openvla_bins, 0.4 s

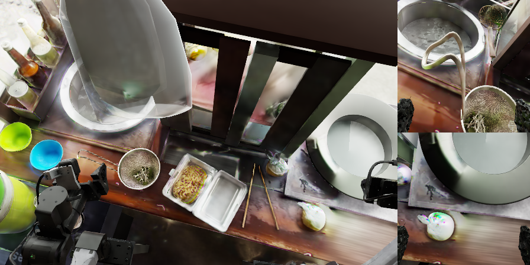R 486 144 758, 6 -8 99, 99 14 -5, 94. L -307 104 808, 8 -63 77, 97 -15 -21, 84. Camera 1065, 0 -37 -93

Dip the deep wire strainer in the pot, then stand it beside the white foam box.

128 128 128 128 128 128 255 128 129 128 128 128 128 230
